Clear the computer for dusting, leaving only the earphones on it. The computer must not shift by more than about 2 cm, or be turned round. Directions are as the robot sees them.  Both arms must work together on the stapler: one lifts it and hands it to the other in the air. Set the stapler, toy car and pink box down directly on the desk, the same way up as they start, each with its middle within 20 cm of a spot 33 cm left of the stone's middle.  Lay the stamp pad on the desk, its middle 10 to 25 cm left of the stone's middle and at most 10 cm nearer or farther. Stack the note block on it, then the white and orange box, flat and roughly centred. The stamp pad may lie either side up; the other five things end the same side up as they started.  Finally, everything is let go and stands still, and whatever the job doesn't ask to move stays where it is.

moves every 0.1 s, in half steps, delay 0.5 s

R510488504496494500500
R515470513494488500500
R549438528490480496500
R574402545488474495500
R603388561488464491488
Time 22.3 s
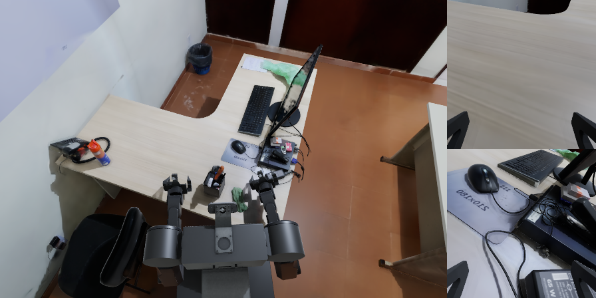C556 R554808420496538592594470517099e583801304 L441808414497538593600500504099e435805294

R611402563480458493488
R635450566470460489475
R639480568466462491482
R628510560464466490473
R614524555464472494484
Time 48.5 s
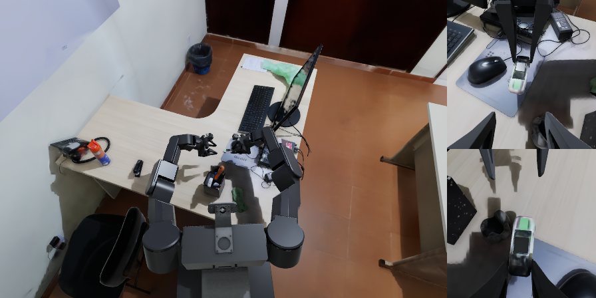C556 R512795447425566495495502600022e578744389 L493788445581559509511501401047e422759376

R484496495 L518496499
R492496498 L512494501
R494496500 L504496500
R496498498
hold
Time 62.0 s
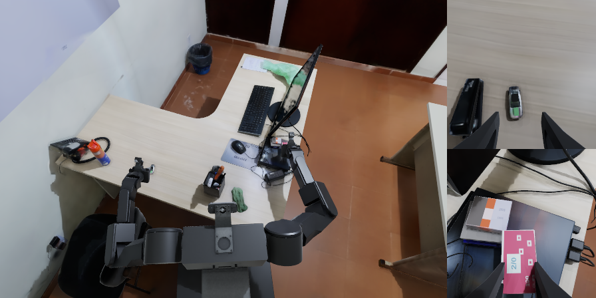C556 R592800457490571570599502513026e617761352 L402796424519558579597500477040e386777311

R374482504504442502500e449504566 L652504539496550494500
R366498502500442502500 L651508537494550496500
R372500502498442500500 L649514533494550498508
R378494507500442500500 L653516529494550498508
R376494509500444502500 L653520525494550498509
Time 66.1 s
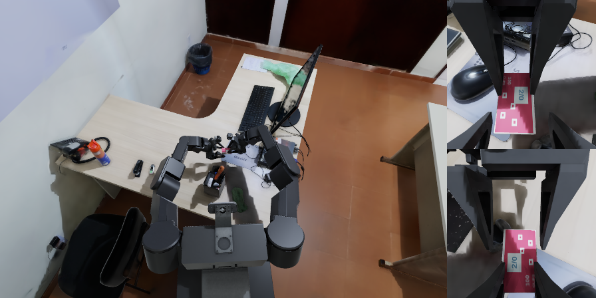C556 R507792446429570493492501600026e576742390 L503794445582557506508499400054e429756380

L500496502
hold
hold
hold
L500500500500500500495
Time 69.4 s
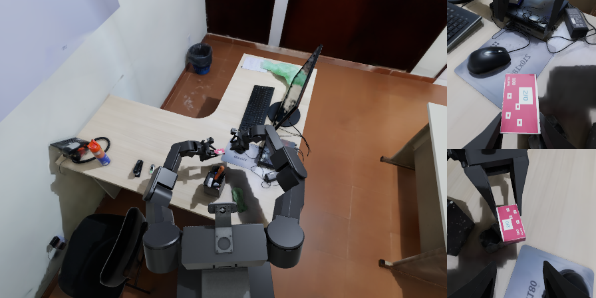C556 R518784451427567511515499599045e589746383 L485797444577558526533498406031e415767365

R608502495506558502500 L357526474502444504500
R606506495504558502500 L359524474502444504500
R602506504504558502507 L359526476502444504500
R602508510506558500507 L359528474502444504500
R601516522504560500514 L389542479500458504500
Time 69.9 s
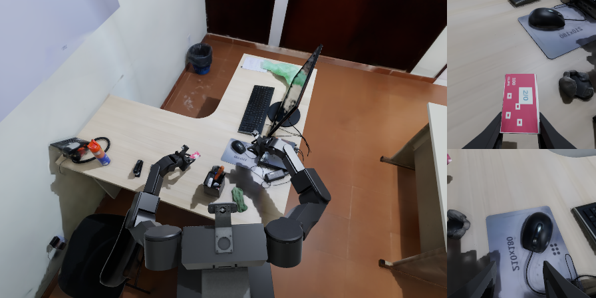C556 R542788451441563550564500577045e610757363 L452803439557557559573497432031e399778340

R595522530502560502511e479538487 L419556482500472504500
R570528539502552502518e460540508 L450558492498484502500
R540542546498546508513 L466558493496490502500
R526548537494534506512 L482550491496496502500
R525534529496524502506 L494542492
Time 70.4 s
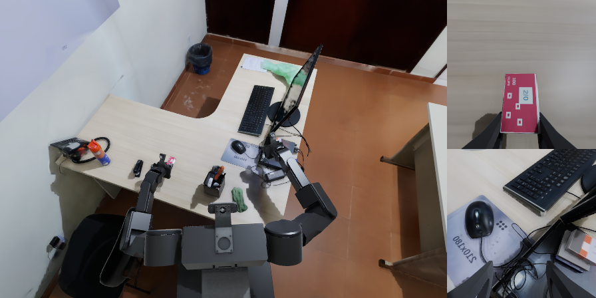C556 R567791455475560576595499531055e614765352 L421812434523556579596498473031e396784322

R517508521500514500500 L498532494
R505504512 L498528494
R500506506 L500522494
R500506504 L502518494
R500504504 L504516494
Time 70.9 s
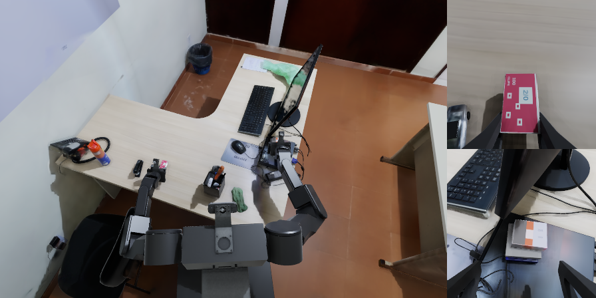C556 R579798463503559580600500496077e607771353 L414819434517555582598500480031e396785318

R500504504 L502516494
R500502504 L502516494
L502516494
L502514496
L502510496
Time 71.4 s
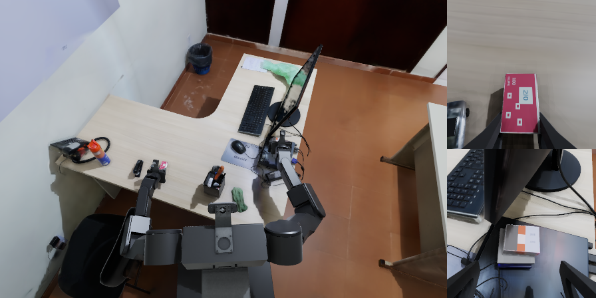C556 R580798464505559580600500494077e606771354 L413821434517556581598500480031e397786318

L500504498
hold
hold
R501514512 L500502498498498500522
R501528522 L500500500498500500522
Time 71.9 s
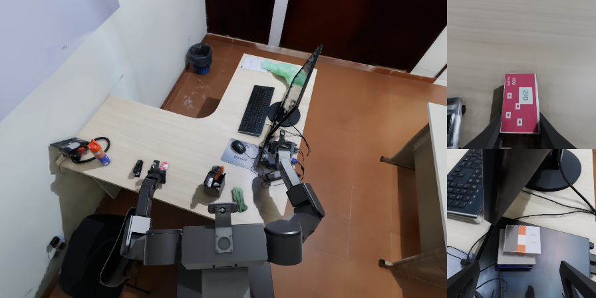C556 R580798464505560580600500494077e605772355 L414822434517556581598500480031e397786318

R503548532 L502498500500500500515
R503560534
R507554528
R505546518
R502534508 L497486488
R496526504 L493474476
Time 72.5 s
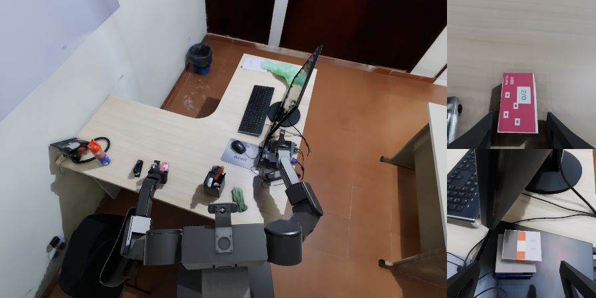C556 R580801468505558581600500494077e603772357 L414823434517557580598499480052e397786318

R494520500 L490446460
R492516498 L486414455
R494510498 L477382471508500504500
R492508498 L483368487510502504500
R492508498 L492392496510502502500
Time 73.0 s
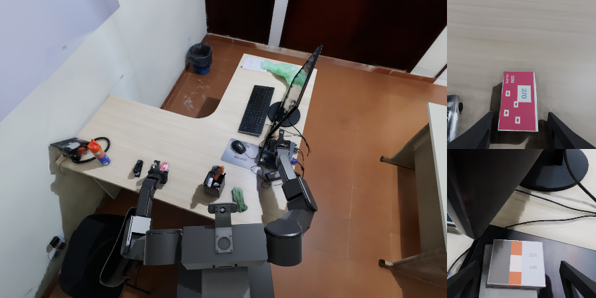C556 R582809473506559581600500492077e599771361 L415823432517558580598499480052e397786317

R492508498 L492416500510502502500
R492506498 L492452502506500502500
R494504498 L488470503506500502500
R496502498 L488478503
L486480503
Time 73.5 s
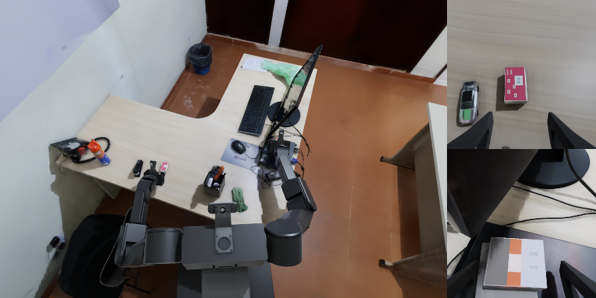C556 R582810474507559580600500492077e598772361 L414805423517559579598499480052e393784309

L486480503
L486482501
L490482502
L498488502
L502494502
hold
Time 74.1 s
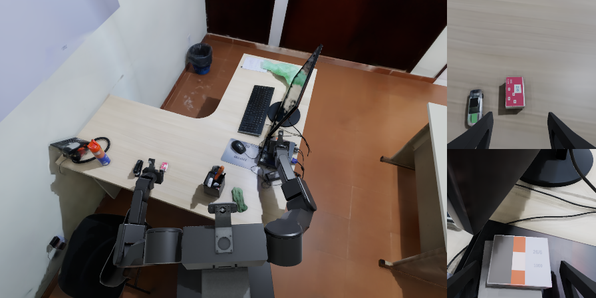C556 R581811473506559580600500493077e598772361 L414801423517558579598499480052e392783309

hold
R502502500500500500460
R500500500500500500460
R502500500500500500460
R500500500500500500460
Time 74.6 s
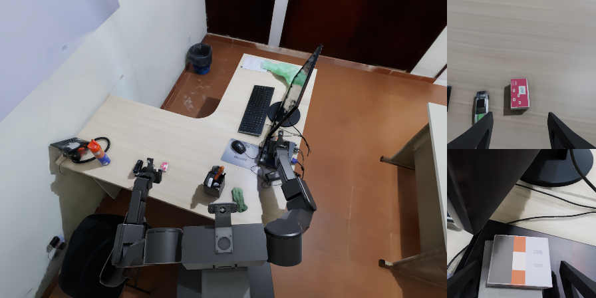C556 R581811473506559580600500493077e598772361 L413800423516558580598499480052e391782308

R502500500500500500460
R500500500500500500460
R502488494
R505474488
R505448472502494500490
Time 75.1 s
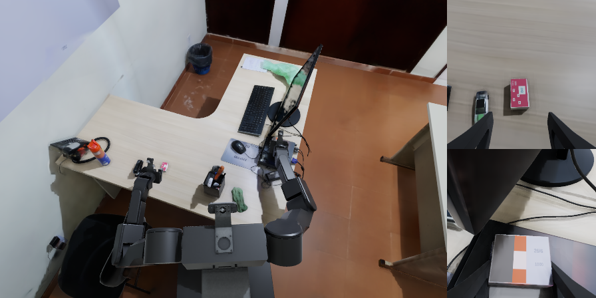C556 R581811473506559580600500493053e598772361 L413799423517558580598499480052e391782308

R514430457504492498490
R527420427506478494490
R528414409506464494490
R492426418508452494490 L518494509500510500500
R455440436508444494490 L535488518500520500500
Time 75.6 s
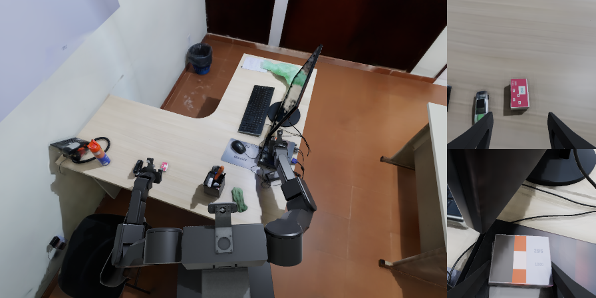C556 R576809472502561579600502496053e601771359 L413799423516558580598499480052e391782308

R426460463506440496490 L560474541500534502500
R425476477504442494490 L580470554500546502500
R432482495502444494490e492474540 L597470560500554502500
R438488507502448494490e480474553 L604478559496554502500
R427500513500450498490 L614492553496552500506
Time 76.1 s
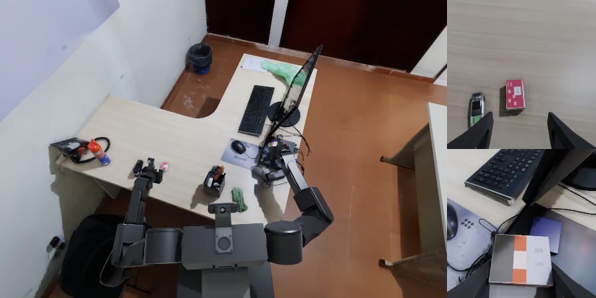C556 R567796454472560575595503532053e613768349 L417797424523557579596499473052e390781313

R398504504498442500490 L628496550496552498506
R398504506498444500490 L651510537494552496509
R405502510498446500490 L653512533494550498506
R411504512498448498490 L647512528494548500509
R411506514496452498490 L645510530494546500506
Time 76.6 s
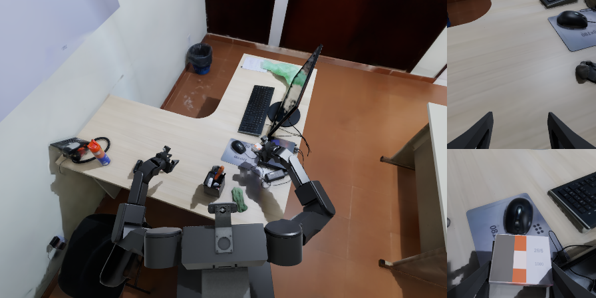C556 R543792448437559550562499579053e610762358 L441788435556557560572504431054e392774334

R425504513496462498490 L637510528496544500508
R439502513496470498490 L627514526494540500505
R462502510498480498490 L593514520492526502505
R473500513496490498490 L565514517494516504500
R492500508 L532514505496508502500
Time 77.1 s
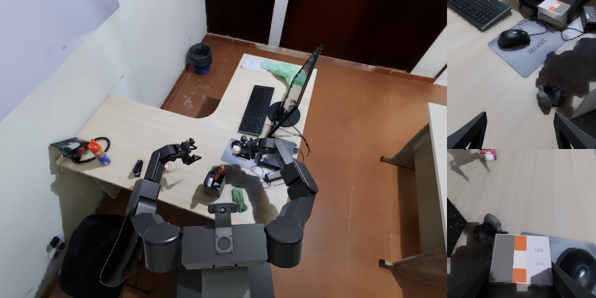C556 R515792445419558509510499599053e593753378 L475787441578557528532502405067e406766360

R502500508 L518512503
R506500506 L514506499
R506498506 L516506499
R506498506 L516506499
R504498506 L516504499
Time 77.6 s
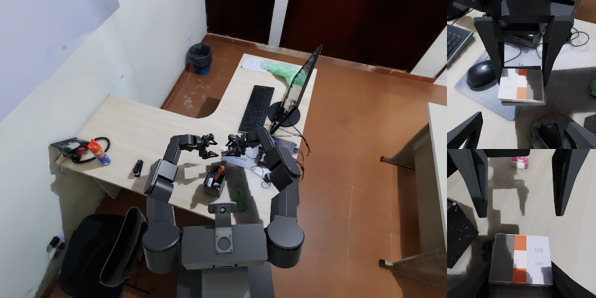C556 R504793445419559492490500600053e576743390 L494788445582557509510501401073e421757376

R502496504 L516502497
R500496504 L510500498
hold
hold
hold
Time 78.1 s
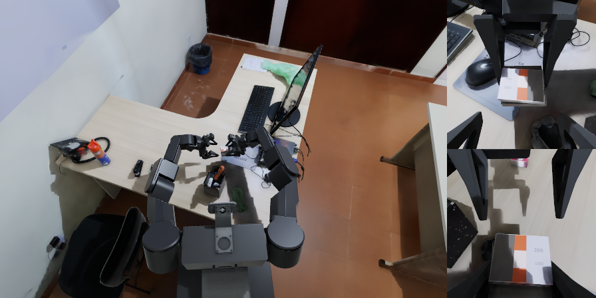C556 R504793446419559493491501600053e574743390 L495789445582557509511500401073e422757377

hold
hold
hold
hold
hold
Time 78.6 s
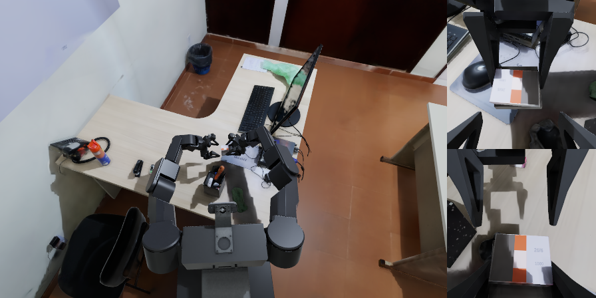C556 R504792446419559493492500600053e574742390 L496789445582557508510500400073e424757377

L512506505
L522514507
L526516505
L522514503
L510512504
L504508504
L502504504
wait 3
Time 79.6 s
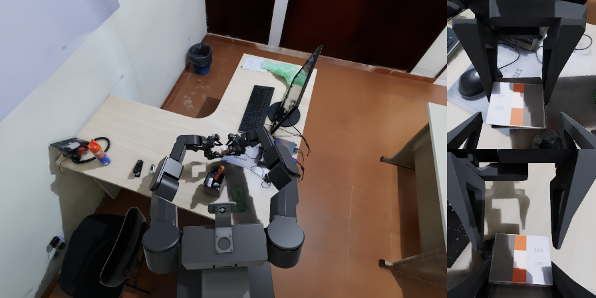C556 R504792446419559493492500600053e574742390 L501792445582557507509500400073e427756379

hold
L498502500500500502460
L498502500500500500460
L500500500500500500460
L498500500500500500460
L500498500500500500460
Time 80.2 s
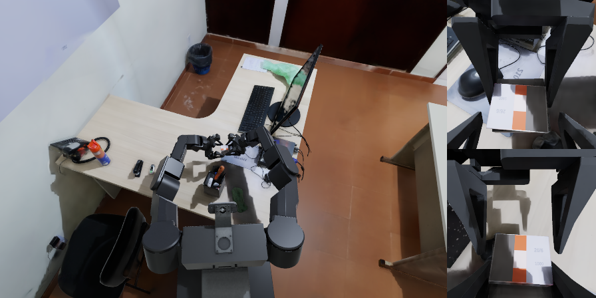C556 R504792446419559493492500600053e574742390 L501792446582557508509500400073e428756380

L500498500500500500460
R500500498500500500520
R500500498500500500520
R500500498500500500518
hold
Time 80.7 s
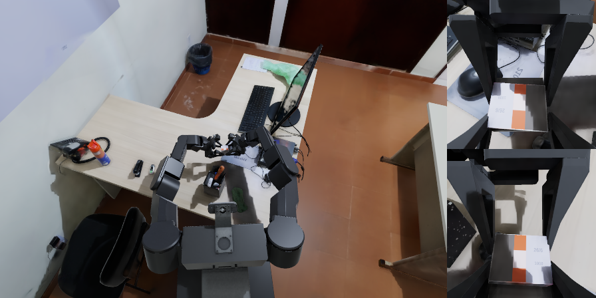C556 R504793446419559493492500600053e574742390 L501792446582557507509500400052e428756380

hold
hold
hold
R516488503 L486500497500492500490
R530478503 L474502495500484500490
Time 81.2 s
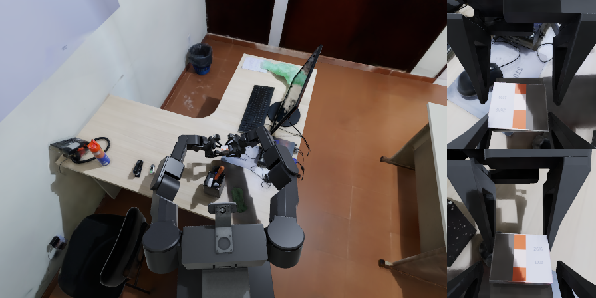C556 R504793446420559493492501600071e574742390 L501792446581558507509500400052e428756379

R568474509502518500500 L453508482502474496490
R605470517502536498500 L419524478500462500490
R646498512502554496500 L393530469502450502490
R646524504496564492500e647550400 L395516465504444500490
R617516485498558494500e622542401 L408510454506444498490
R601498486504554492500 L412512454508444500490
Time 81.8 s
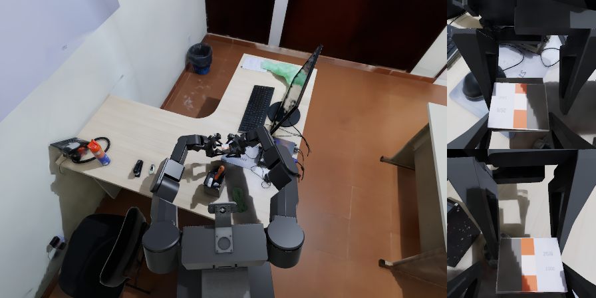C556 R504788446419559494494502600071e580744387 L501790446581557516520499402052e424762373

R599488490504556496500 L416524450506442502490
R607494491502558496500 L420534446504442500490
R610502493500558494500 L432546445504444500490
R608502497500558494500 L444556446502444500490
R606502505502560494500 L472560457502462496490
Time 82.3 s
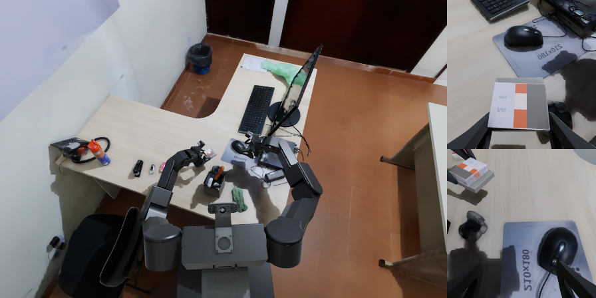C556 R531790451430562535547503588071e603756369 L476799441561558554567498426052e413782347

R606508509500560494500 L497562468502478494490
R603516517498560494500 L493556484500486500490
R599520528500562494500e480534489 L492550494498492500490
R575526535500554498496e464536506 L494540496
R540540536498546506500 L496536494
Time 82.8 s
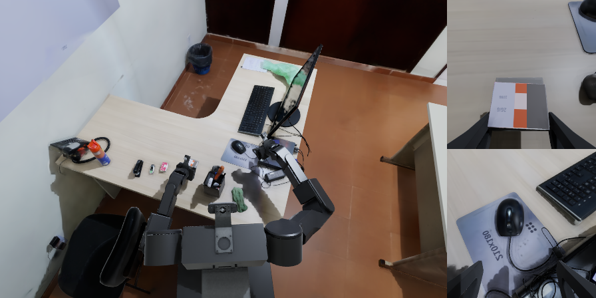C556 R553791452459563566586503550071e612763355 L458813430527558577594500467052e414795324

R533544529496536502500 L498528492
R529534523496526500500 L500526492
R519514517498514500500 L502520492
R509502512 L502518492
R506498508 L502514492
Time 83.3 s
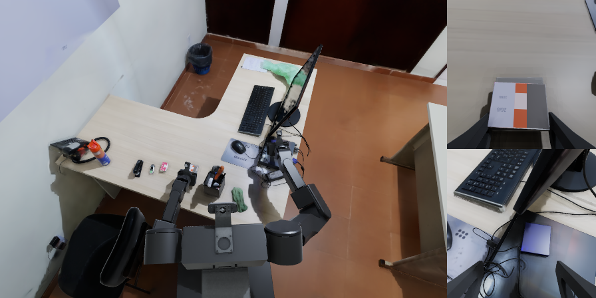C556 R574795459498564577600500502067e610769352 L456820429522556580596500473052e418798318

R508500506 L502514492
R506500506 L502514492
R506500506 L502512492
R504500504 L502510492
L502508494
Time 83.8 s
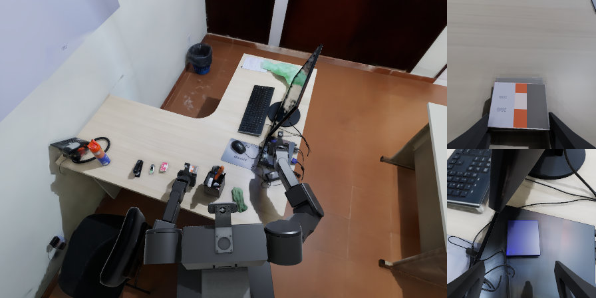C556 R577800461506565576600500492067e605772355 L456822429522556580596500473052e418798318

L502508494
L502508496
L502506496
L500506496
L500506496
L500506496
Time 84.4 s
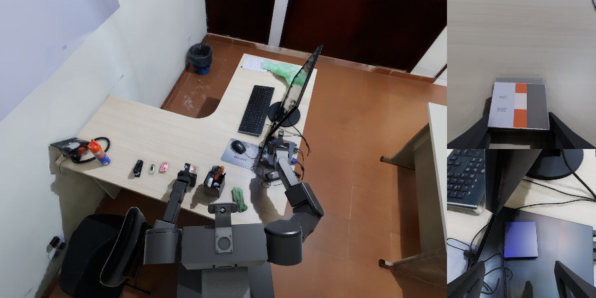C556 R578800462507565575600500491067e604772355 L456822429522556580597500474052e419799318

L500506496
L498506496
L498504496
L498504498
L498504498
L498504498
L498504498
L498504498
L498504498
L498504498
L498504498
R501514512 L498502498498500500520
R503530522 L498500498498500500520
R507550528498500500500 L498500500500500500518
R509562530 L496498504
R509558524 L494498504
R507546518494500500500 L494498506
R502532510 L490486494
R502526504 L487474481
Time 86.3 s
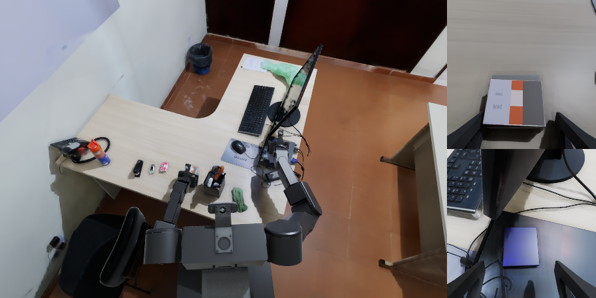C556 R578803466506563577600500492067e602772357 L457823428523557579596500473069e419799317

R496522498 L488442463
R494518496 L486408457
R492512496 L483374475510502500500
R494510496 L488346501518502501500
R494510496 L495362516520502501500
